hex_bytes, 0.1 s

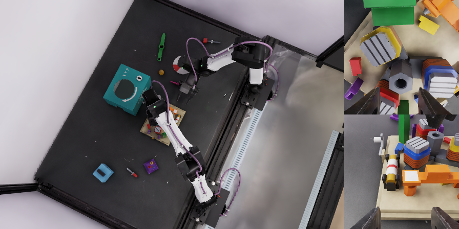R 55 1307 363, -42 37 -83, -90 -3 44, 41. L -52 1279 264, -2 100 3, 96 2 27, 31. Camera 1369, 0 98 22, 100 0 0

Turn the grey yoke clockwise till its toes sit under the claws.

8008008008008008008AC8028007FA800800800A6B
